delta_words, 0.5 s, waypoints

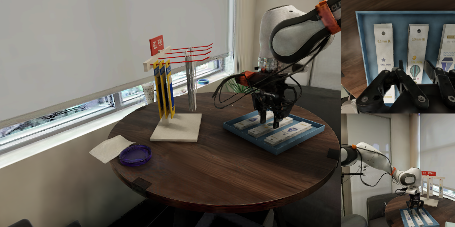R 295 352 671, 1 100 -3, -49 3 87, 47. Camera 386, -4 39 92, 100 9 0

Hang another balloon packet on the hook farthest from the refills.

R left 4 up 6 away 5 tipaway 2 close 1
